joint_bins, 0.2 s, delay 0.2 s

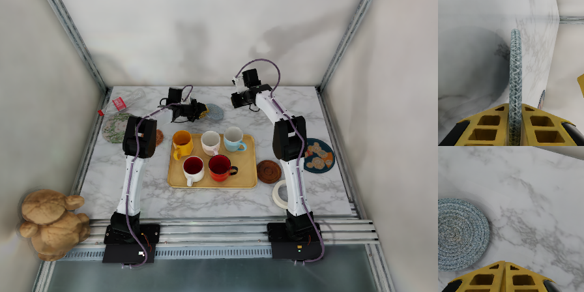R joints 17 137 121 -37 -12 -3, 577 -100 97, 51 37 -77, 43 -89 -15, 0. L joints -13 147 110 -4 50 -55, 561 31 39, 29 -86 -42, 12 -41 91, 5. Camera -189 -13 951, 52 -1 -85, -1 -100 0

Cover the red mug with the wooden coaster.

128 128 128 128 128 128 0 129 125 125 132 131 125 0
